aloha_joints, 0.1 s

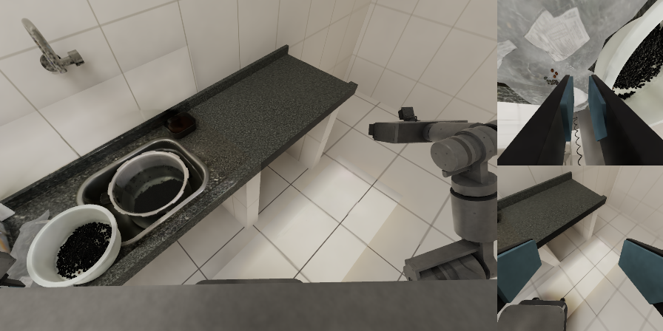R joints 131 -88 69 106 0 -99 -160, 534 -388 353, 74 1 -67, 2 -100 1, 82. L joints -91 -77 43 -104 -21 116 -23, 197 628 116, 9 -16 -98, 88 -45 16, 14. Torso joints 111. Base. Camera 77 -2 816, 59 0 -81, -1 -100 -1
[-1.588, -1.346, 0.748, -1.815, -0.359, 2.029, -0.403, 0.17, 2.292, -1.540, 1.201, 1.848, -0.003, -1.731, -2.795, 1.00, 0.111, 0.000, 0.000, 0.000]

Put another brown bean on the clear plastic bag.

[-1.722, -1.394, 0.623, -1.896, -0.271, 2.176, -0.602, 0.15, 2.292, -1.540, 1.201, 1.848, -0.003, -1.731, -2.795, 1.00, 0.111, 0.000, 0.000, -0.001]
